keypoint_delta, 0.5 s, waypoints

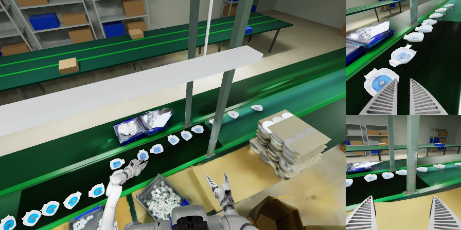R 277 1111 486, -7 33 94, 100 0 7, 119. L -257 1229 658, 40 56 73, 84 10 -54, 24. Camera 1300, -1 72 70, 100 2 0

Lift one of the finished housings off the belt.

R500500500504500500496500500 L484500537519515463523513483
